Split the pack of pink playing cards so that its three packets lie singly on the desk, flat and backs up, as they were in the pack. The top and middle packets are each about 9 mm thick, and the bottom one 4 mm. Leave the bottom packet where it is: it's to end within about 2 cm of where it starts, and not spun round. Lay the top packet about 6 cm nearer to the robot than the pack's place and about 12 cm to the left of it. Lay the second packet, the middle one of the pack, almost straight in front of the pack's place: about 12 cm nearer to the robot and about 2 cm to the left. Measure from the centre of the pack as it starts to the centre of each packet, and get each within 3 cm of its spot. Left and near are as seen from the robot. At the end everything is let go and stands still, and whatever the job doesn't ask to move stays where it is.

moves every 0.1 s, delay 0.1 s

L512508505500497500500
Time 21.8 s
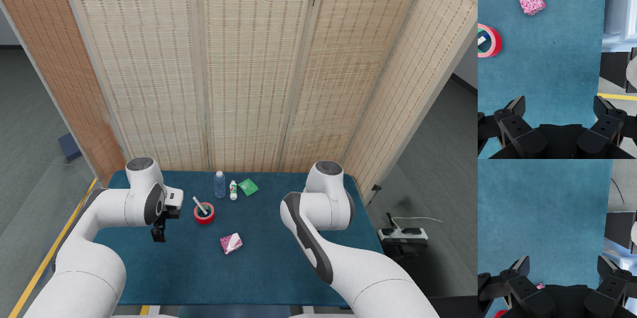C544 R561695363503600500503500400085e560611244 L435695362502600498502498400085e437609245

L524515509500495500500
L534522513500493500500
L542530514499492500500
L544535515498491499500
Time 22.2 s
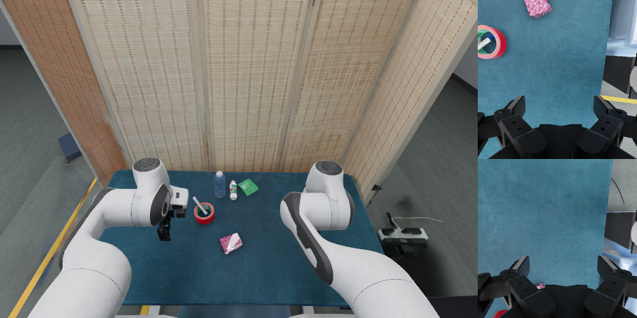C544 R561695363503600500503500400085e560611244 L441698365500600500508500400085e437608248

L542536515498491499500
L540536516498490499500
L540537516498490499500
L539535515498490499500
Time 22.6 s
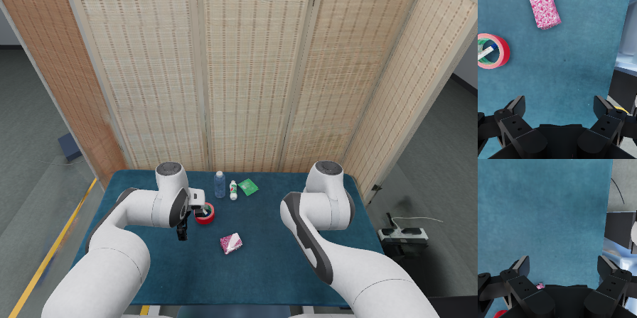C544 R561695363503600500503500400085e560611244 L453706369500600500516500401085e439606256

L540536515498490498500
L540536515498490498500
L539535515498491498500
L539536516498490498500
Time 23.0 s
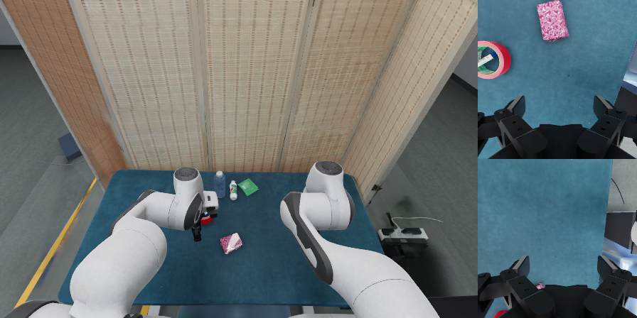C544 R561695363503600500503500400085e560611244 L462715373499600501525501403085e441603266

L540538516498490498500
L539538516498490498500
L539540516497490498500
L537542516497491499500
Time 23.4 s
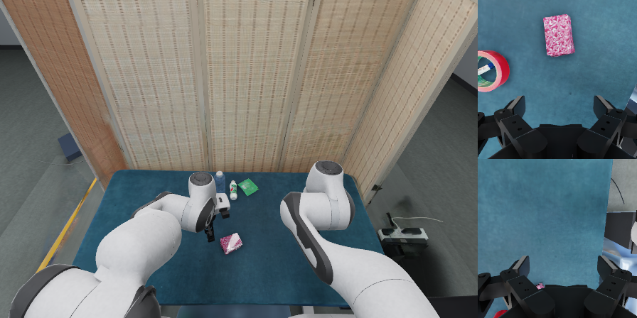C544 R561695363503600500503500400085e560611244 L474726377500600501535501406085e443603280

L535541516498491499500
L532544516498491500500
L530545515499491501500
L528543514499492501500
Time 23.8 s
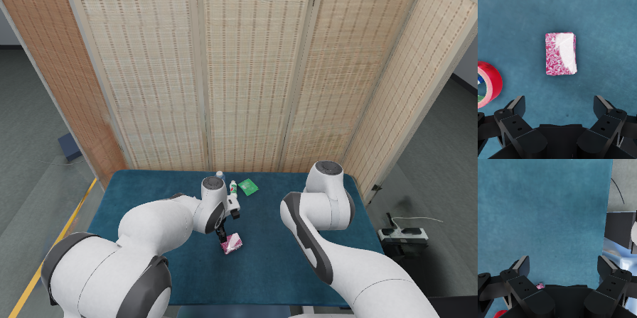C544 R561695363503600500503500400085e560611244 L482737381500600501544501410085e444604293

L522534511498494500500
L519531510498495500500
L515527510499496500500
L513524509500496501500
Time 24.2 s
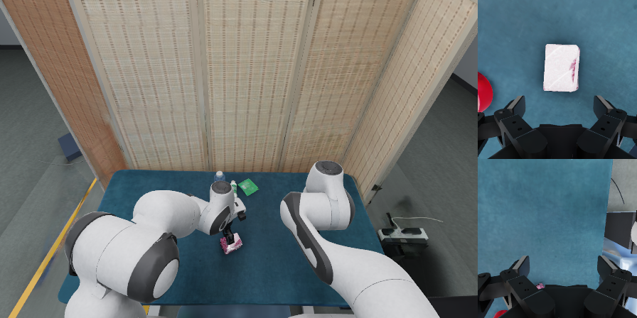C544 R561695363503600500503500400085e560611244 L487744383501600500549500413085e445606303

L512523507500497501500
L511521506
L510519506500498500500
L508517506
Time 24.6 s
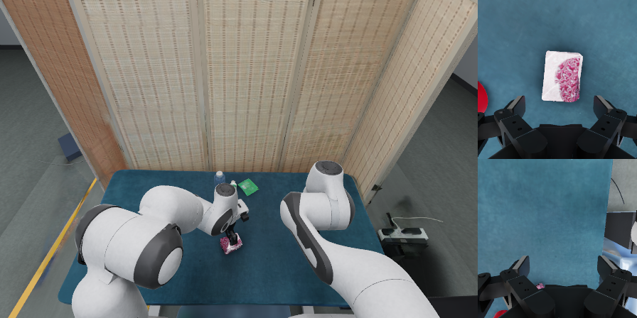C544 R561695363503600500503500400085e560611244 L489748384501600500551500414085e446608308

L507517506500498500500
L506516505500498501500
L506516505
L505513504
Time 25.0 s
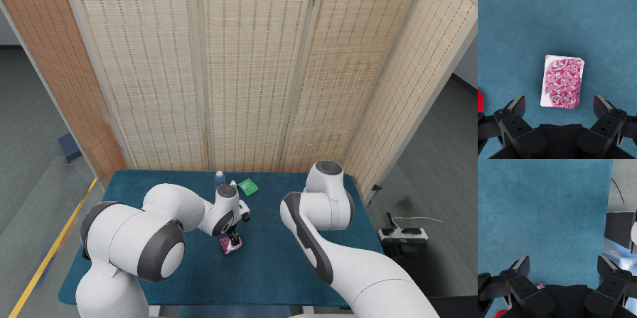C544 R561695363503600500503500400085e560611244 L490750384500600500552500415085e446609311

L505511504
L503509504
L502508504
L502508504
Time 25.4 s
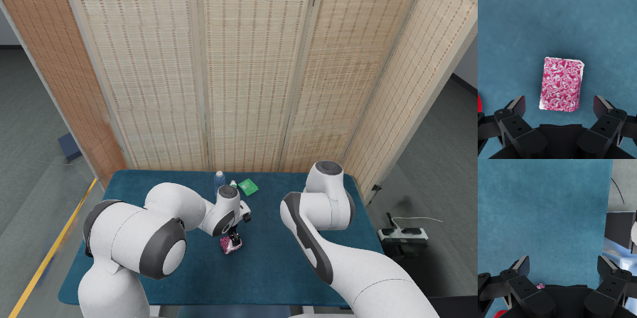C544 R561695363503600500503500400085e560611244 L491751385500600500552500415085e446610312

L502508504
L503508503
L502506502
L502504501
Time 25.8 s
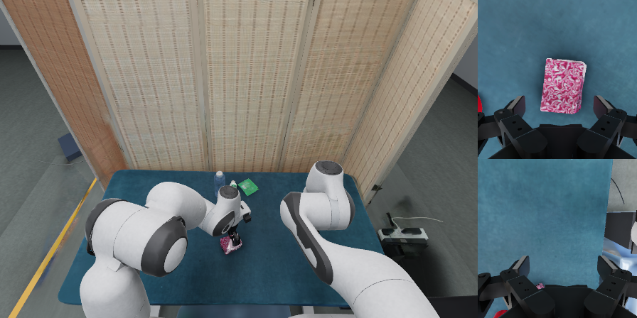C544 R561695363503600500503500400085e560611244 L491753385500600500552500415085e446610313

hold
hold
L499497500
L499497499
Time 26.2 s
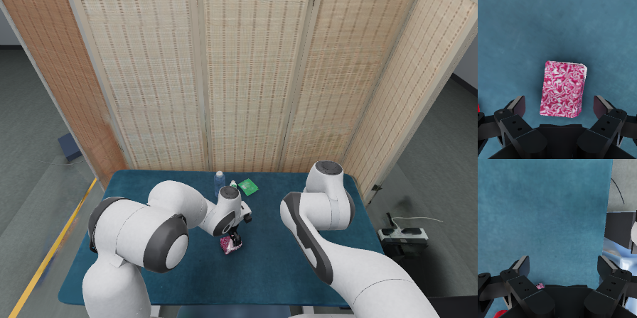C544 R561695363503600500503500400085e560611244 L492754386500600500553500415085e447611315

L498498499
L498498499
L498498499
L498498499
L499498499
L499498499
L501505497500505500500
L502510496500510500500
L503514496500512500500
L504518496499509499500
L503520496499506499500
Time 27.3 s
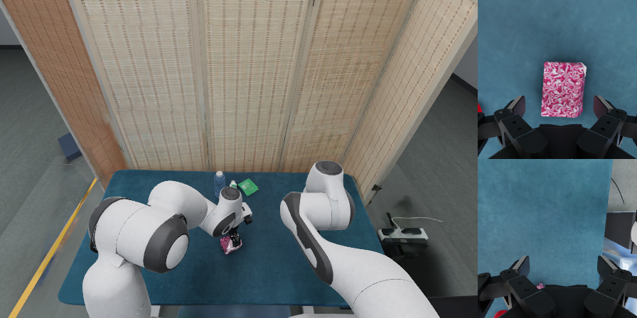C544 R561695363503600500503500400085e560611244 L492755385499600501546502411085e447611316

L502520498499504499500
L502520498499503499500
L502519499
L502516499
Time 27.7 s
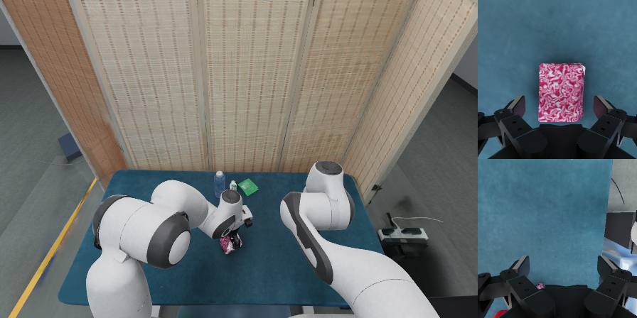C544 R561695363503600500503500400085e560611244 L492759385499600501544501410085e447613318

L502514499
L503512500
L503510500
L503509500
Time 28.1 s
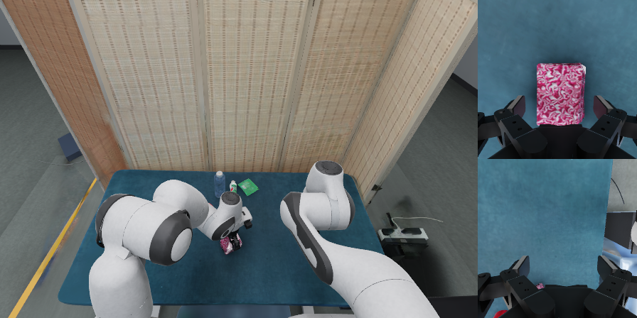C544 R561695363503600500503500400085e560611244 L492760385499600501543501410085e448614319

L503508500
L503508500
L503508500
L502507501
L502506501
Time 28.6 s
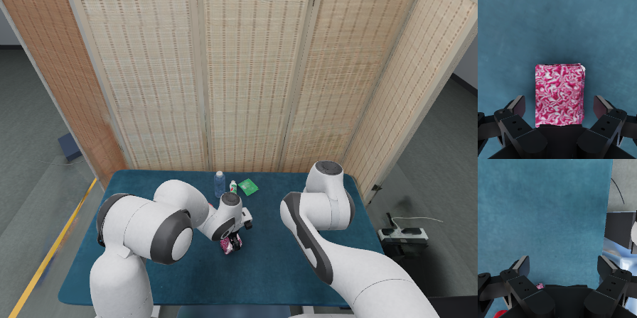C544 R561695363503600500503500400085e560611244 L492762384500600501543501410085e448614320

L501503502
L501500503
L501498502
L501498501
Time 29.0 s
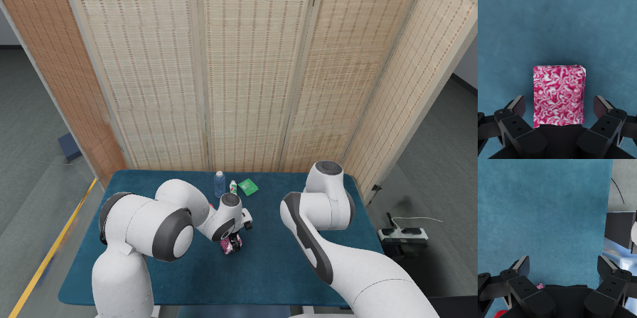C544 R561695363503600500503500400085e560611244 L493763385500600500543500410085e448615322

hold
hold
hold
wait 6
L499499499499500500460
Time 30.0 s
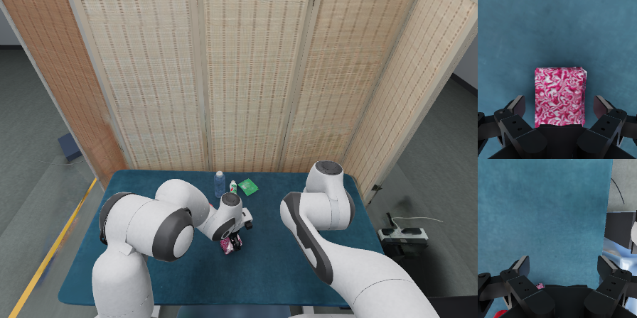C544 R561695363503600500503500400085e560611244 L493762385500600500543500410084e448615322

L499499499499500500460
L499499499499500500460
L499499500500500500460
L500499500500500500460
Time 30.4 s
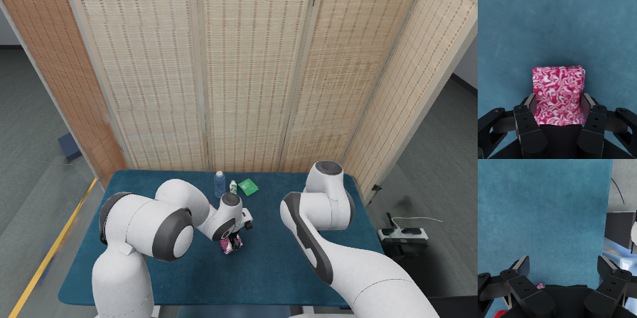C544 R561695363503600500503500400085e560611244 L493763385500600500543500410053e448615322

L500499500500500500460
L500499500500500500460
L500499500500500500460
L500493500
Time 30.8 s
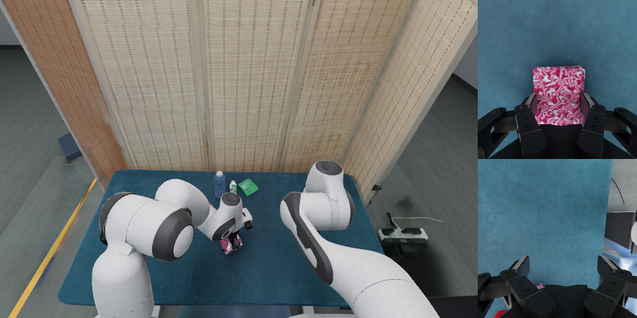C544 R561695363503600500503500400085e560611244 L493762385500600500543500410053e448615321

L500488500
L487485494
L473482487
L460481480
L463483479
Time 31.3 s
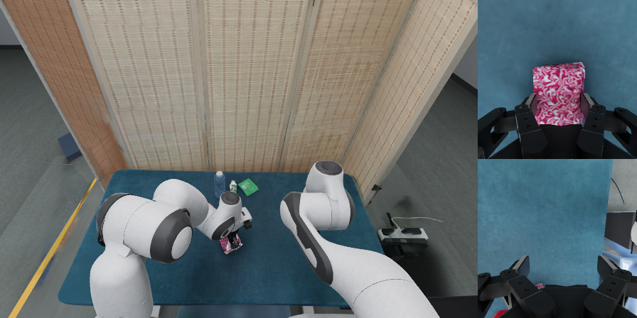C544 R561695363503600500503500400085e560611244 L489761384499600499544500410053e447613319

L460486476
L460490474
L458493472
L465495477
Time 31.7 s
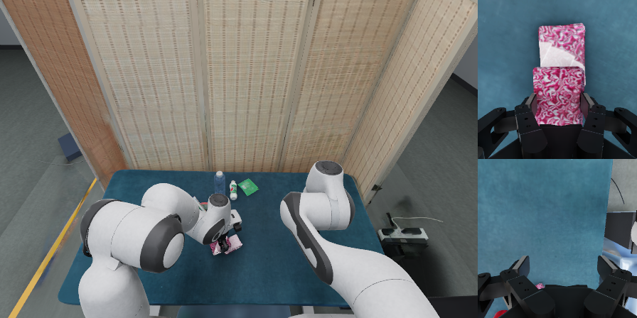C544 R561695363503600500503500400085e560611244 L477759376498600498544499410053e444609312

L468499480502501498490
L472502483503501498490
L475505485503501498490
L477505487502500498490
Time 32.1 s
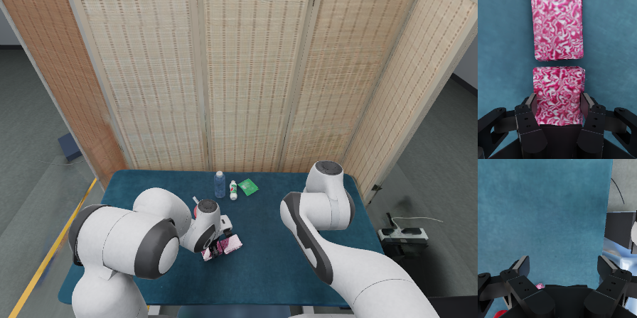C544 R561695363503600500503500400085e560611244 L470761372499600498543499410053e442608309

L479504489
L482502492
L485501494503501499490
L489502496503501499490
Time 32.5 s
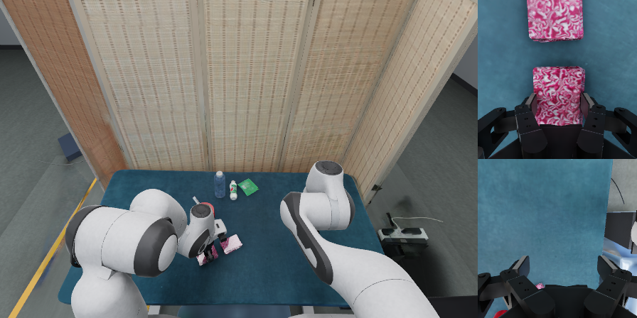C544 R561695363503600500503500400085e560611244 L465763369499600497544498410053e441608309

L492504498503501499490
L494504499503502499490
L496505500503502499490
L497506499
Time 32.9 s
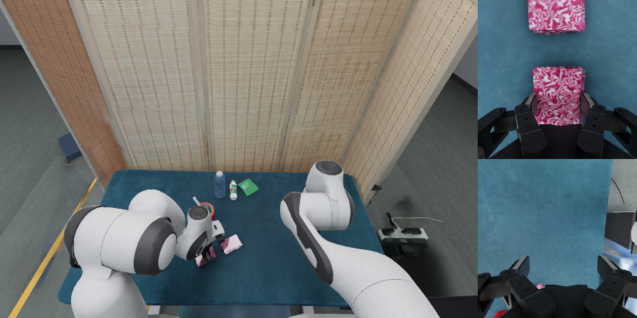C544 R561695363503600500503500400085e560611244 L464763369499600498544499410053e441608310

L498507499
L499507499
L501507499
L502507499
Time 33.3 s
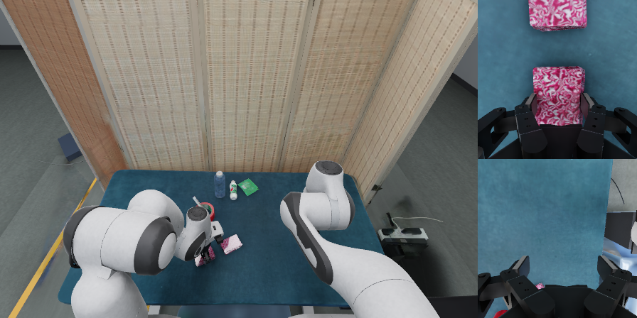C544 R561695363503600500503500400085e560611244 L463764369499600499543500410053e441608310

L502507499
L502506499
L501506499
L501505499
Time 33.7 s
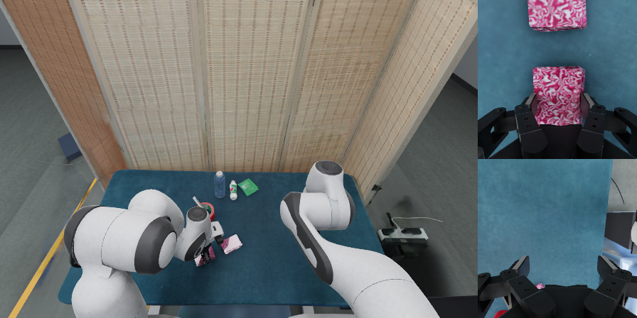C544 R561695363503600500503500400085e560611244 L463764369499600500543500410053e441608311

L501504499
L501502499
hold
hold
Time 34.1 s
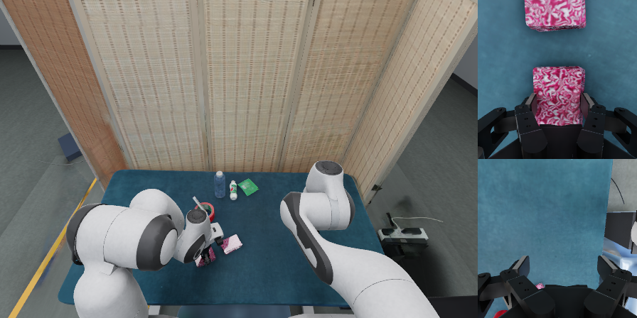C544 R561695363503600500503500400085e560611244 L464766368500600500543500410053e441609312

hold
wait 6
L499498501500500500532
L499498501500500500532
L499498501500500500532
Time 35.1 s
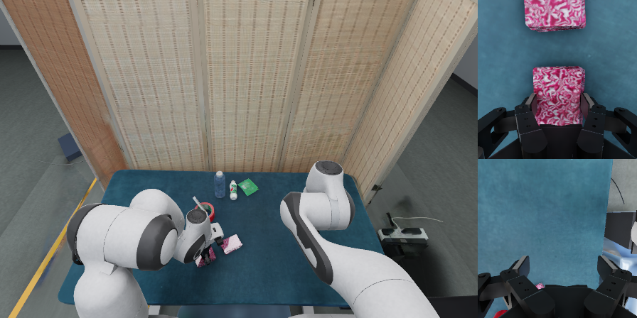C544 R561695363503600500503500400085e560611244 L464766368500600500543500410060e441609312

L499497501500500500525
L499490501500500500513
L499483501
L512478507
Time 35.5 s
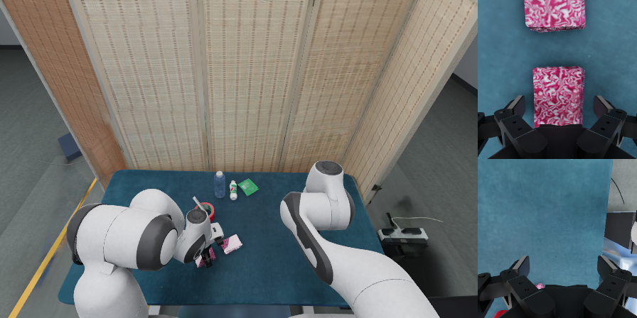C544 R561695363503600500503500400085e560611244 L464765369501600501543500410084e441609311

L523476512499499501500
L533476517
L529482514
L534488515498497500500
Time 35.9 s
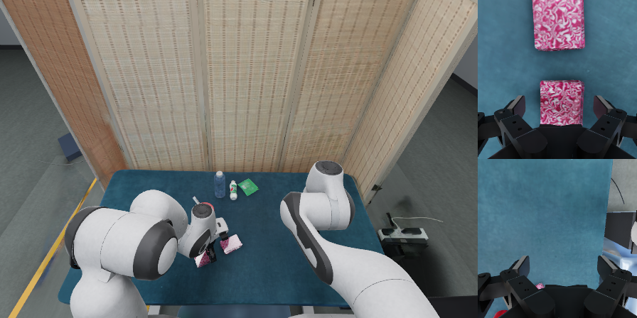C544 R561695363503600500503500400085e560611244 L472759374499600502543502410084e442608308

L537494515498496499500
L542498517498496499500
L536502513497497499500
L535510513496498500500
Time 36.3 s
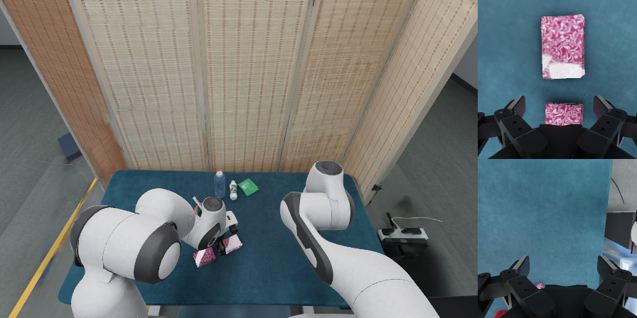C544 R561695363503600500503500400085e560611244 L480755378500600504546503411084e444608309

L531517512496498500500
L528520513496498500500
L524521512496499500500
L520520512497499501500
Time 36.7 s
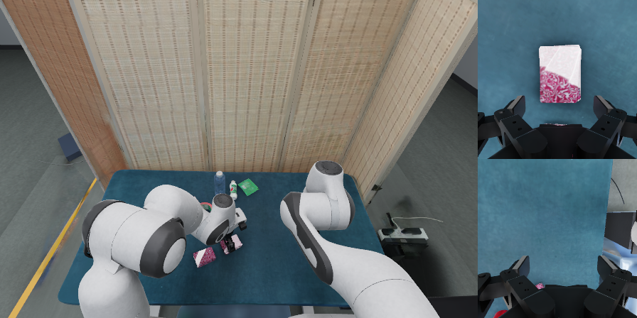C544 R561695363503600500503500400085e560611244 L489757382501600502547502412084e446611314

L516517510497499501500
L513514509497499501500
L509514506
L505515505
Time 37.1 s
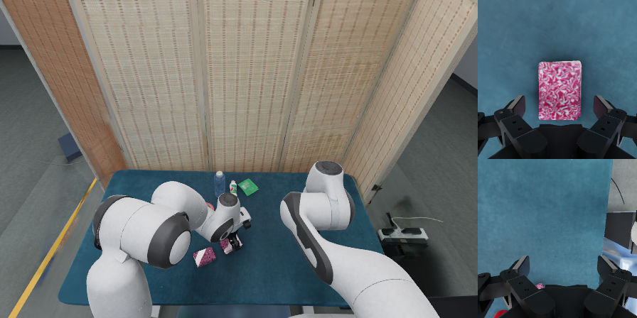C544 R561695363503600500503500400085e560611244 L492759384501600502548501412084e448613318

L503517503
L502517502
L503516502
L504513503
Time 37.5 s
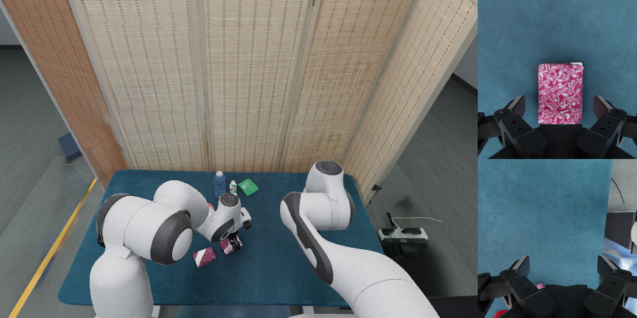C544 R561695363503600500503500400085e560611244 L492762384500600500548500412084e448614320

L504511504
L504509504
L504508504
L504508503
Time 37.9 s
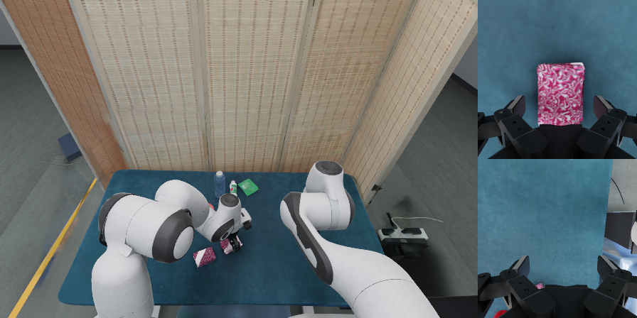C544 R561695363503600500503500400085e560611244 L492763384500600500548500412084e449615322

L503506502
L502504501
hold
hold
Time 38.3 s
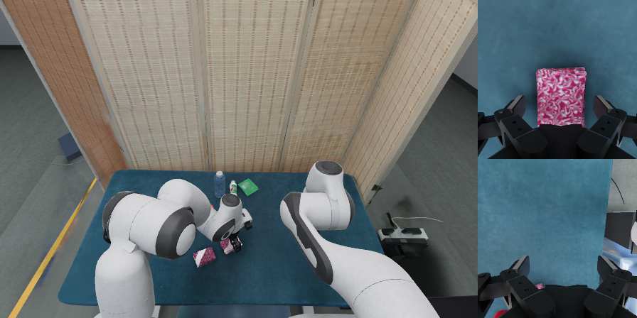C544 R561695363503600500503500400085e560611244 L493765385500600499548499412084e449616323

L499497500
L499497499
L499497499
L499497499
L499497499
L499497499
L499497499
L499497499
L499497499501500500460
L499498499501500500460
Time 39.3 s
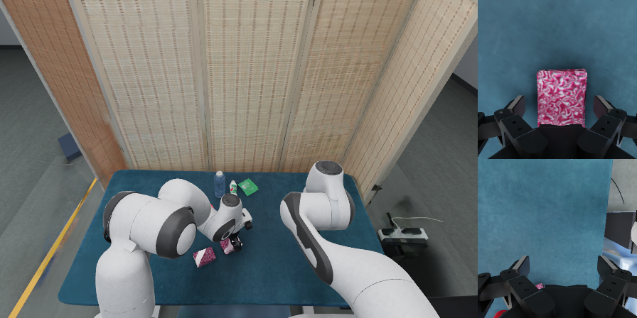C544 R561695363503600500503500400085e560611244 L493765385500600499548499412084e449616323

L499498498500500500460
L498498498500500500460
L498498498500500501460
L498499497500500501460
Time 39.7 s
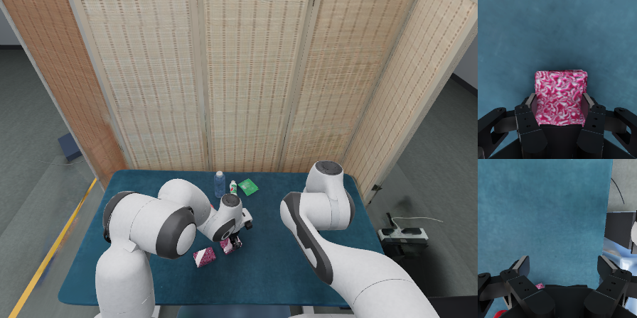C544 R561695363503600500503500400085e560611244 L493765385500600500548500412053e449616323

L498499497500500501460
L498499498500500500460
L498499499
hold
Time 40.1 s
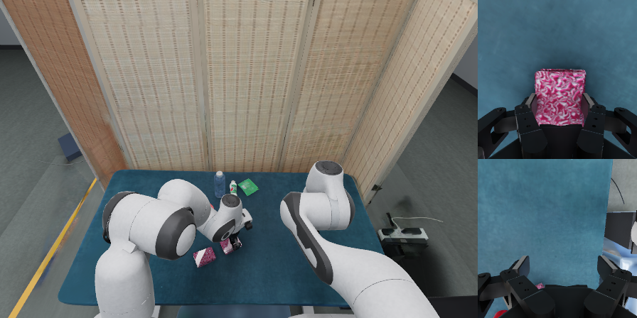C544 R561695363503600500503500400085e560611244 L493765384500600500548500412053e449616323

hold
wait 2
L501495500
L501490500
L498486486
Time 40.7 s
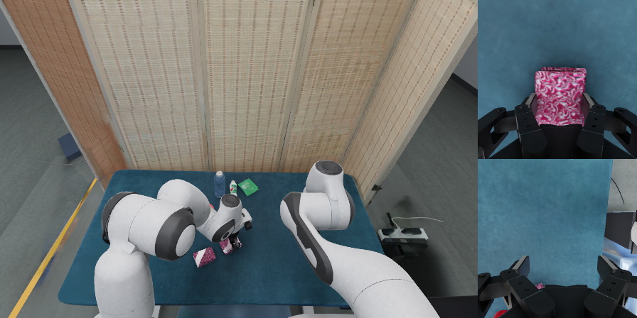C544 R561695363503600500503500400085e560611244 L493764385500600501548501412053e449615321

L496483471
L494483459
L493486451
L491489449
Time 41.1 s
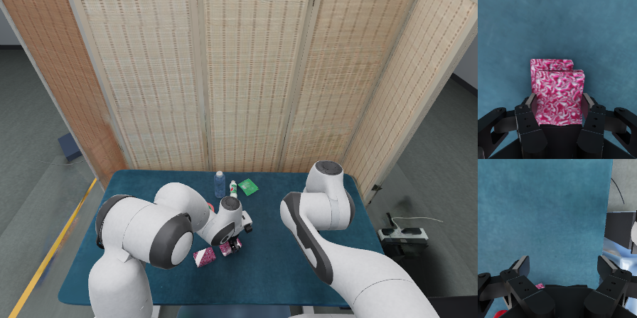C544 R561695363503600500503500400085e560611244 L492760376499600500547501412053e448612315

L491493451
L492499457
L494503464
L497505471
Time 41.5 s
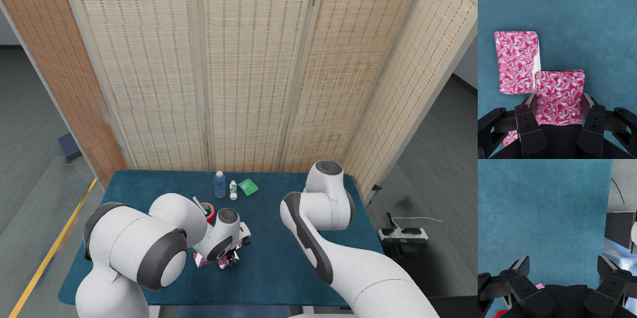C544 R561695363503600500503500400085e560611244 L489760363499600500547501412053e448608307

L500505477
L503504482
L504503485
L505501489
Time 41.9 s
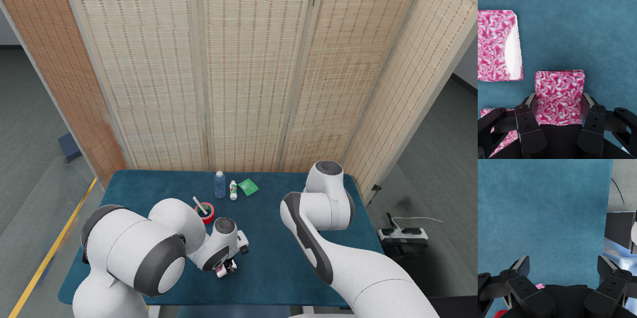C544 R561695363503600500503500400085e560611244 L488762356499600500547500412053e448607305

L505502494
L505504497
L505504500
L505505501
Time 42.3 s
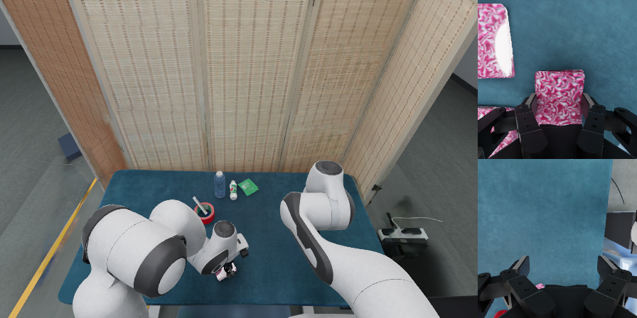C544 R561695363503600500503500400085e560611244 L488763354500600500548500412053e448607305

L504506501
L505507501
L505508501
L505508501
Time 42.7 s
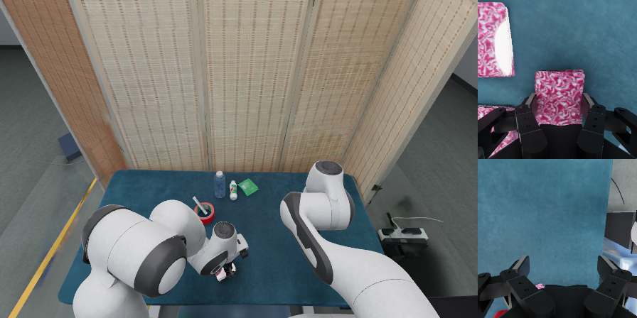C544 R561695363503600500503500400085e560611244 L488763354499600501548501412053e448607305

L506507501
L506507501
L506507501
L506507501
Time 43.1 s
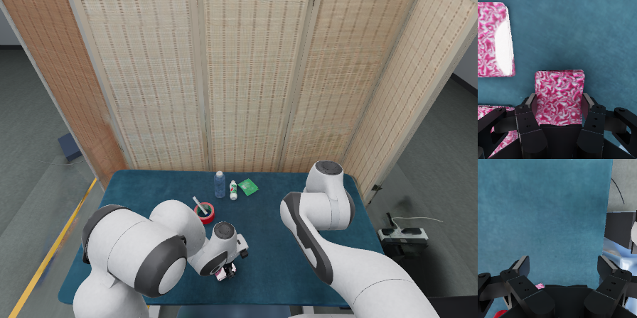C544 R561695363503600500503500400085e560611244 L488763354500600501548501412053e449607306

L505507501
L504506502
L503503503
L503501504
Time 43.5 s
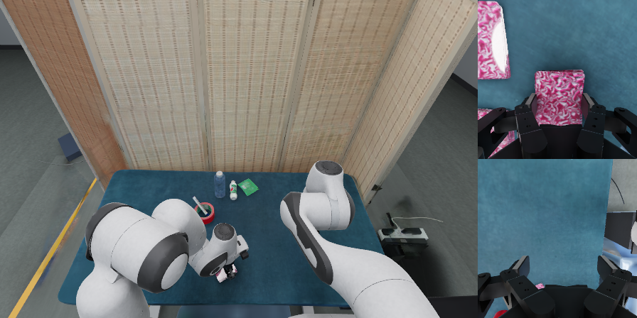C544 R561695363503600500503500400085e560611244 L489765354500600500548500412053e449608307

L502499503
L501498502
hold
L498499499
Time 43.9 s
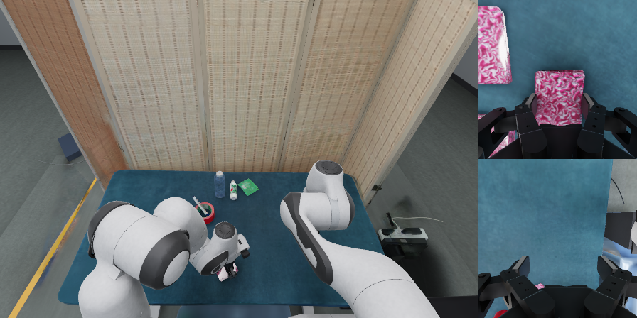C544 R561695363503600500503500400085e560611244 L490765355501600500548500412053e449609309

L498499499
L498499499
L498499499
L498499499
L498499499
L498499499
L498499499
L498499499500500501532
L499498499500500501532
L499497500500500501532
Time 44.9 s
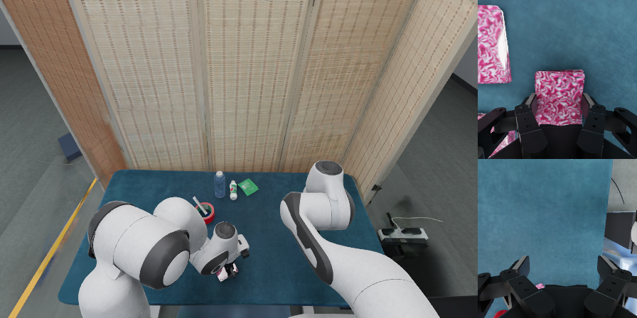C544 R561695363503600500503500400085e560611244 L489765354500600500548500412060e449609309

L500497500500500500525
L500477501501500500513
L501458501
L500439501
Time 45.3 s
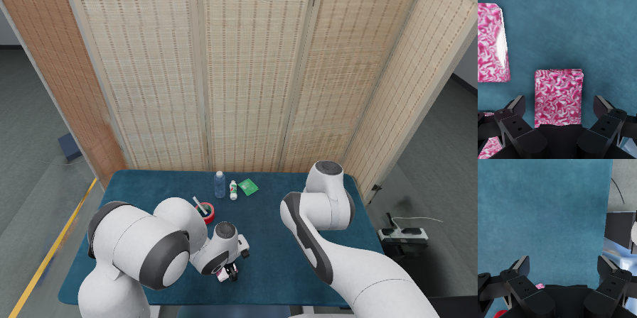C544 R561695363503600500503500400085e560611244 L490764354500600498549498413084e449607304

L497425502
L495440502503501500500
L495460500503501500500
L497481497
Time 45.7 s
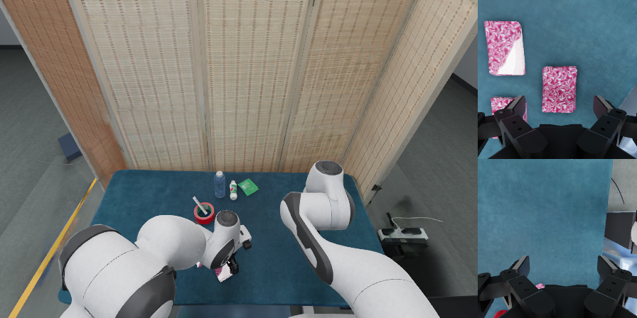C544 R561695363503600500503500400085e560611244 L490746356498600500549501413084e447603288

L498497493
L499503492
L500503492498501497500
L501501495
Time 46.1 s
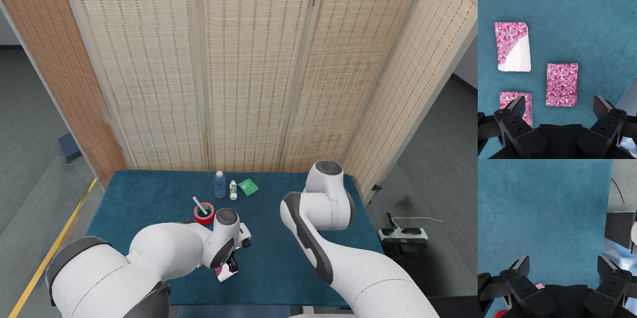C544 R561695363503600500503500400085e560611244 L489745355499600500548500412084e446603283

L501500498
L501498501
L501498502
L501498502
